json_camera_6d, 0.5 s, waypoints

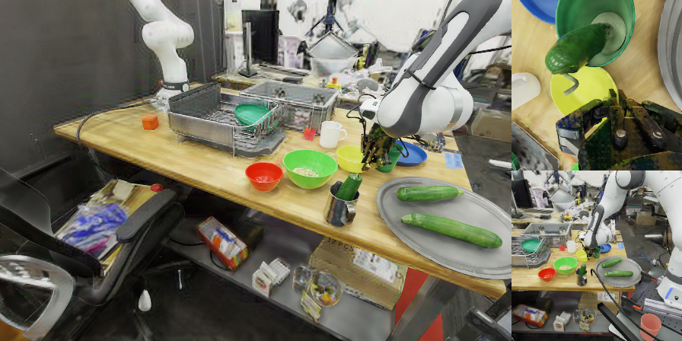R 344 -15 778, -7 66 74, 19 74 -64, 6. Camera 444, 2 -84 -55
{"arm": {"position": [0.344, -0.015, 0.778], "rotation": [0.979, -0.096, 0.177, 0.189, 0.741, -0.644], "gripper": 0.006}}

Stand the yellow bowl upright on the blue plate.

{"arm": {"position": [0.327, -0.042, 0.757], "rotation": [0.980, -0.097, 0.176, 0.190, 0.734, -0.652], "gripper": 0.000}}
